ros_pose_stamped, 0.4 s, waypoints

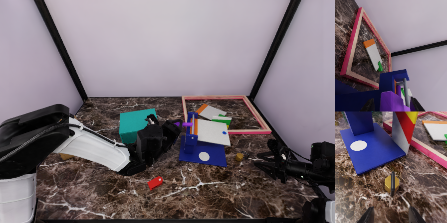R 222 -357 60, 59 66 -47, 76 -65 4, 40. L 322 -37 157, 83 -54 -12, -5 -28 96, 42. Camera -89 1 581, 76 1 -65, 0 -100 -1
right_pose: {position: {x: 0.2221, y: -0.3567, z: 0.0604}, orientation: {x: -0.775, y: -0.366, z: -0.475, w: 0.200}}
right_gripper: {position: 0.0405}
left_pose: {position: {x: 0.3222, y: -0.0366, z: 0.1569}, orientation: {x: 0.698, y: 0.266, z: 0.393, w: 0.537}}
left_gripper: {position: 0.0418}

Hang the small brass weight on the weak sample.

right_pose: {position: {x: 0.2443, y: -0.3355, z: 0.0459}, orientation: {x: -0.779, y: -0.357, z: -0.469, w: 0.214}}
right_gripper: {position: 0.0398}
left_pose: {position: {x: 0.3219, y: -0.0370, z: 0.1569}, orientation: {x: 0.698, y: 0.266, z: 0.392, w: 0.537}}
left_gripper: {position: 0.0424}
